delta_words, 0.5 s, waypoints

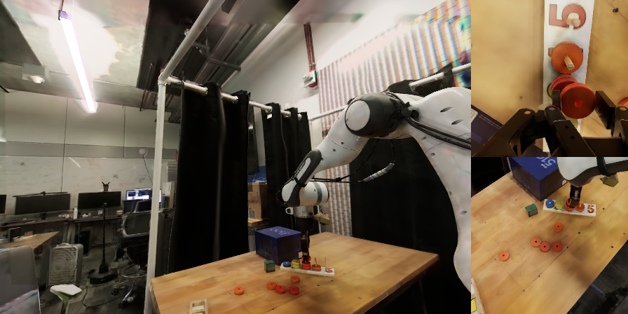R 284 317 862, -3 100 0, -39 -1 -92, 36. Camera 379, 1 -14 99, 100 5 0

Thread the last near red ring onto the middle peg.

R right 1 up 1 away 6 cw 1 tipright 2 close 36
